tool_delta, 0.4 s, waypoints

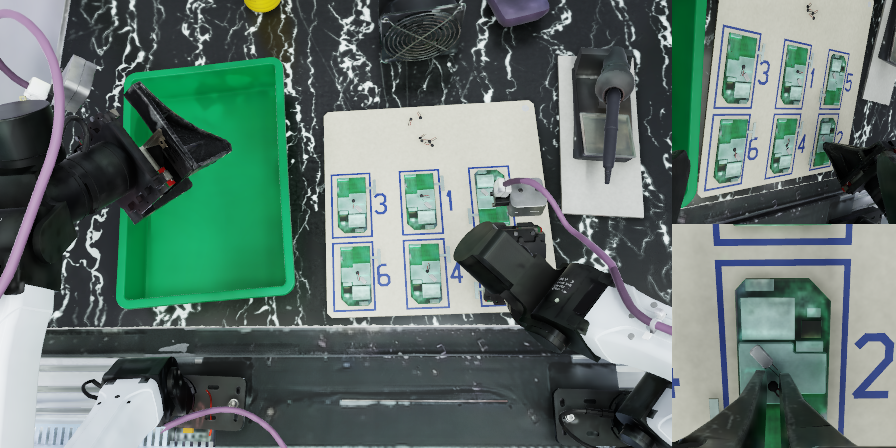R 160 822 186, -2 81 58, 100 0 2, 5. L -207 593 263, 44 61 66, 71 -68 16, 87. Camera 850, -8 95 30, 100 8 0

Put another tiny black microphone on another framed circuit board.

R499500499499499499530 L500500500500500500501
